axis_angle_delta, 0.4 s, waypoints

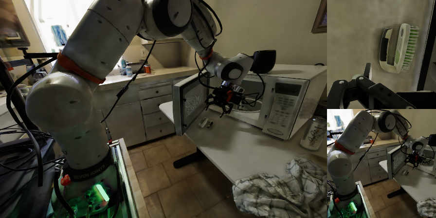R 641 141 84, -24 29 -93, -53 76 37, 88. Camera 94 -385 468, 35 84 -41, 90 -43 -9

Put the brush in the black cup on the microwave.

position: 0.7 3.8 -6.4; rotation: -0.03 0.03 -1.00 8.4
